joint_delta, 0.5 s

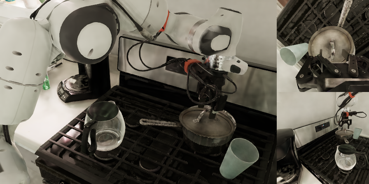R joints -22 29 -7 -88 1 109 16, 577 -305 185, -15 3 -99, 68 73 -8, 70. Camera -208 -478 778, 72 41 -55, 49 -87 0

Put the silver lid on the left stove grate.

R500517499511501516505447
